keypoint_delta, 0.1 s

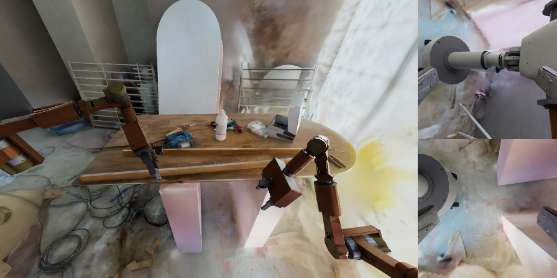R 217 518 340, -40 92 -1, 7 4 100, 84. L -163 337 299, 51 51 -70, 13 -84 -52, 84. Base. Camera 614, 0 57 82, 100 -1 0

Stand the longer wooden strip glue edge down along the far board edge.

R484497507503498498485493498 L500500500 B500500500
